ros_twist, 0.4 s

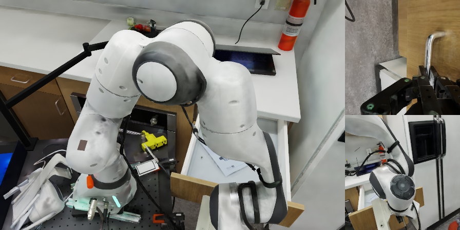R 401 -93 9, 23 59 -77, 26 73 63, 9. Camera 168 -452 875, 5 70 -72, 100 -7 0

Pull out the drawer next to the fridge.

twist: {linear: {x: 0.001, y: 0.000, z: 0.000}, angular: {x: 0.00, y: 0.00, z: 0.00}}
gripper: {position: 0.000}
